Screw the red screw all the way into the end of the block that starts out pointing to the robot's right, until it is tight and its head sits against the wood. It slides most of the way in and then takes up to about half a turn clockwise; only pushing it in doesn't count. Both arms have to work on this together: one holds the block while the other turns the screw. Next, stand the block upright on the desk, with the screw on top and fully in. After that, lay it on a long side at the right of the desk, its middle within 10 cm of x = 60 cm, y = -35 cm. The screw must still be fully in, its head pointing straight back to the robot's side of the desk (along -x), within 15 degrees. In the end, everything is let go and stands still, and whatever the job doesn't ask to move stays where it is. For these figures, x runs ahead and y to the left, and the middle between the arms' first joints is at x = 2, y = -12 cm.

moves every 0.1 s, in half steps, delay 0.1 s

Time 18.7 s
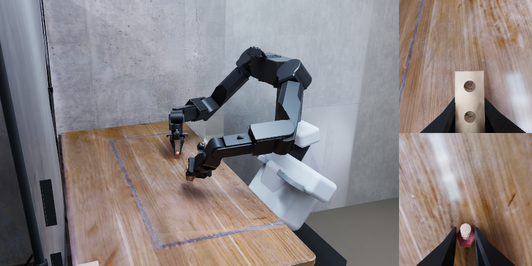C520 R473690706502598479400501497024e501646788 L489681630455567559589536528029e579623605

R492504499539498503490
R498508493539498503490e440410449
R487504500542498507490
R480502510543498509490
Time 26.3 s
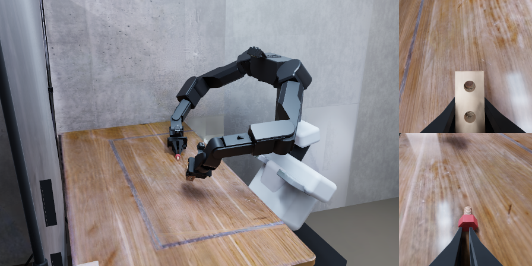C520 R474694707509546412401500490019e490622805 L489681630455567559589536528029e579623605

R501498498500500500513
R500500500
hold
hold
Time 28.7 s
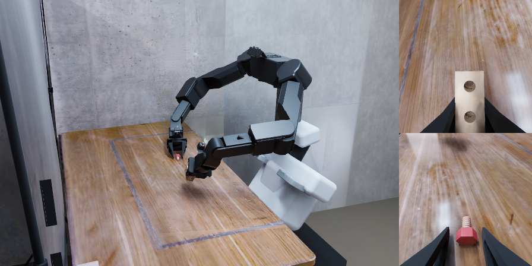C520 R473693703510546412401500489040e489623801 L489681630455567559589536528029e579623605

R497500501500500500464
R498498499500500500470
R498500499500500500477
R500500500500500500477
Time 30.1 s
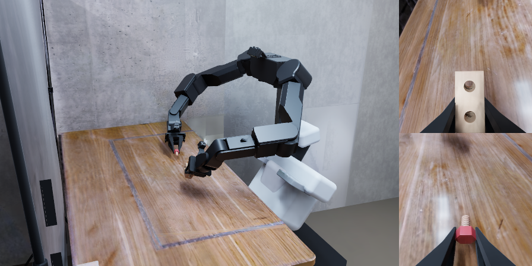C520 R470683703510556418402494484024e487615802 L487679635444557560583543537029e584628606

R498428499512488513490 L492486559511494517490
R498428499514486514490 L485484571512494519490
R494428500512488513490e494458506 L484488575512496519490
R488430498512490513490e494460504 L486492586513498517490
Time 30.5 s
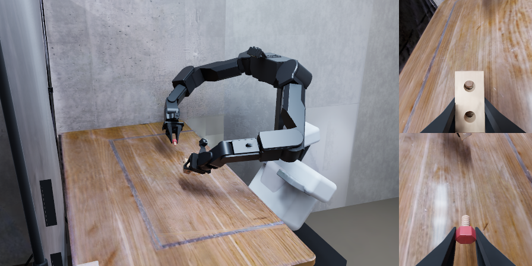C520 R469671703511567427404487474024e484604803 L485678645434546560575549544029e589636609

R487432495512490513490 L483492583513496517490
R487434493512490515490 L485488578514498515490
R493440485512488515490 L484492579512496515490
R507458481514484514490 L481492576511494517490
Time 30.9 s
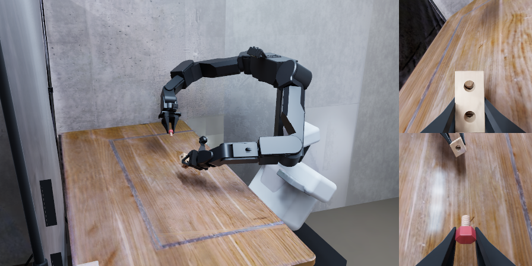C520 R464659704508575435407481468024e483596802 L482677658427535559567554552029e590645615

R510468478513486511490 L486494576512496515490
R510480478514488514490 L485498578512496515490
R513492481516488514490 L483496572510494519490
R520498480515486512490 L485496571511494517490
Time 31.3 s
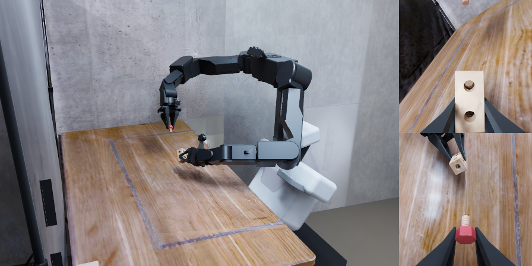C520 R465656702506582443411478460024e482590797 L479677669421523557559556558029e589652622

R524504479513486511490 L487496566512496515490
R522510480511488510490 L488496551510496514490
R522512485509490505490 L490496533507496511490
R524514485504494501490e498514487 L495502521504496506490
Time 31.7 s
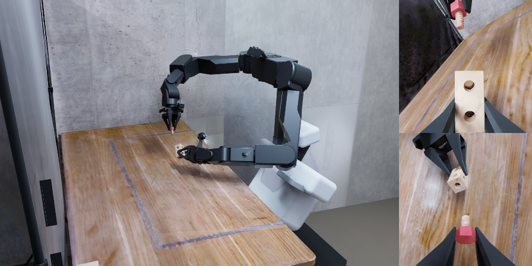C520 R467657699503587451416476452024e481588792 L476676680417511555551557564029e589659630

R520514486e500520494 L496502511
R524514485 L497502509501498503490
R529520485 L495500507
R526516486 L497502508501500503490
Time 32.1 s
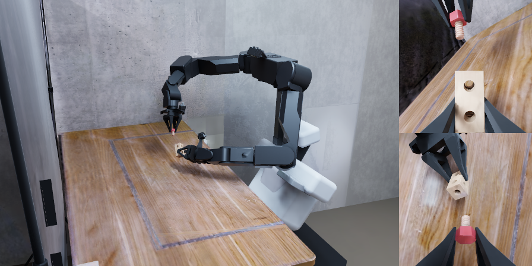C520 R468659698502588453416475451024e481589790 L476676682416508554548557566029e589661632

R524514485 L496502505
R524514487 L497504503
R528516487 L497504501
R528516487
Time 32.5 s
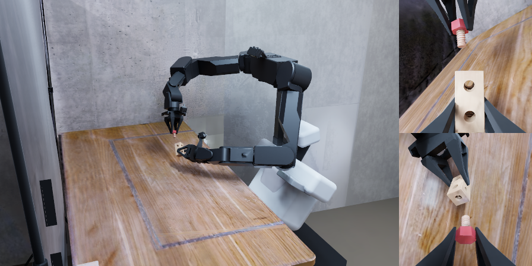C520 R469660697502588452416475451024e481590790 L476676683416507554548558566029e588661633

R523512489
R520510492
R517508493
R517508495
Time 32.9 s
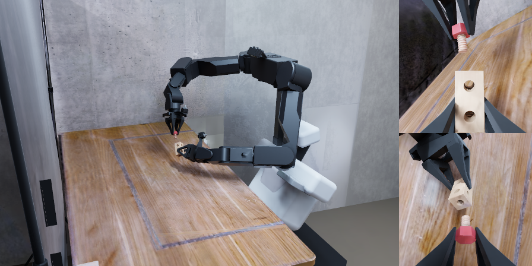C520 R471661696502588452417475451024e481591789 L475676683416506555548558566029e588662633

R517508493
R517508493
R513504494
R508500496
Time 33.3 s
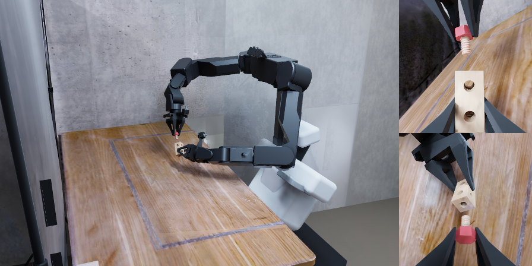C520 R472662696504588452417476450024e481592789 L475676683416506555548558566029e588662633

hold
hold
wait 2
R497504497
R496508494499502502490
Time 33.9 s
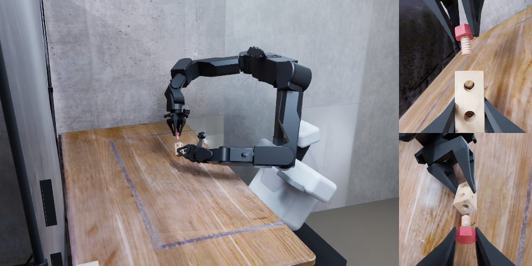C520 R473662695504588452417476449024e481593789 L475676683416507555548558566029e588662633

R499512491
R505512491501502503490
R506510489
R512510491
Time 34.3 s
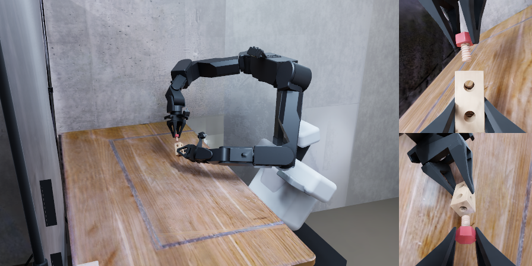C520 R472664694501588452417474451024e481594788 L475676683416507554548558566029e588662633

R511510493
R510512497
R508510496
R508510496
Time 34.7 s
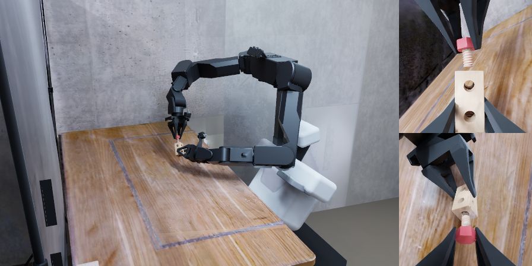C520 R473665693501588452417474451024e481595787 L475676683416507554548558566029e588662633

R510510495
R508510496
R510510497
R509510499
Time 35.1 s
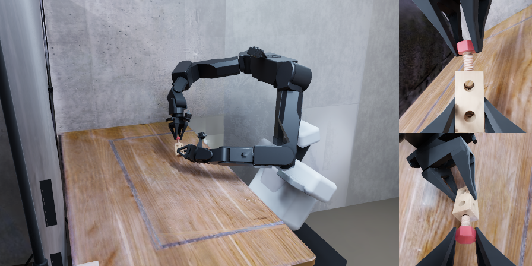C520 R474666692501588452417474451024e481596786 L475676683416507554548558566029e588662633

R509512499
R510512497
R510512497
R510514497 L499496502
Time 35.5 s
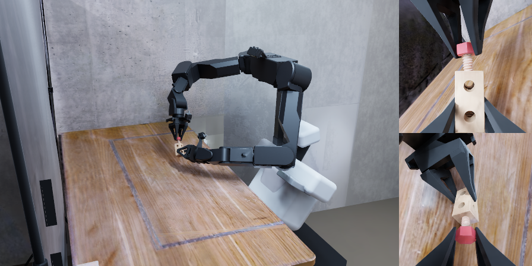C520 R474666692500587451416473452024e481596786 L475676683416507554548558566029e588662633

R512514496 L499496502
R512514496 L499496502
R515514495
R515516495
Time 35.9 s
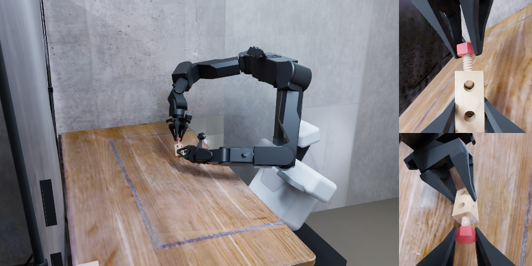C520 R474667691500587451416473452024e481597786 L475677683416507554548558566029e588662633

R500500500500500500490
R500500500
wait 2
R502504501
R503506499
R501506496499502502490
R501504496
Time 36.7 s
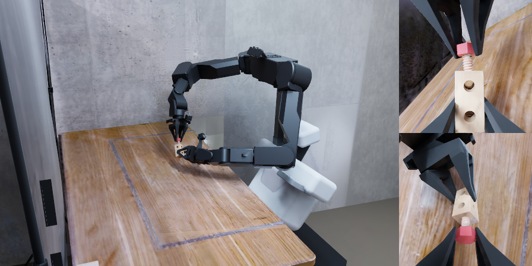C520 R474667691499587451416472453024e481597785 L475677682416507554548557567029e588662633

R503508497497502501490
R504512495497502501490
R505514498497502501490 L502498505
R503514497497504501490 L502496505
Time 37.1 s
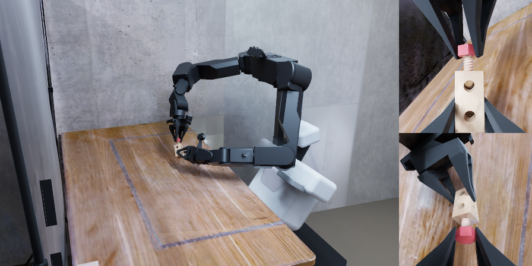C520 R474668690497586450416470454024e481598785 L475677682416507553547557567029e588662633

R503510499 L501496503
L501502496
L500504494
L500504494
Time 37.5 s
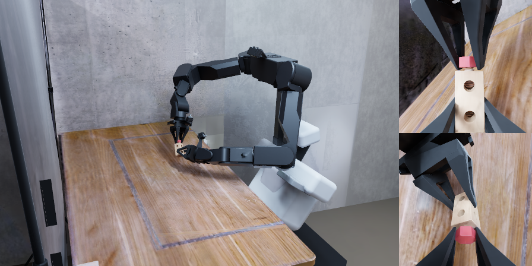C520 R475669689496586449416470456024e481599785 L475676683416507554548557567029e588662633

L500504494
L501504496
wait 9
R499500502500500500515
R499500502500500500515
R499500502500500500513
hold
hold
